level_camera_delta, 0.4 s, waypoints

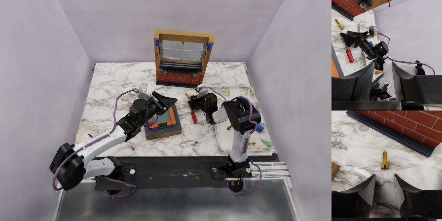R 173 930 609, -47 34 81, 87 2 49, 41. L 33 685 440, 65 12 75, 33 -94 -14, 40. Camera 949, 0 87 50, 100 0 0

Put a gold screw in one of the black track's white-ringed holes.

R491498516502499501501 L500500500500500500501
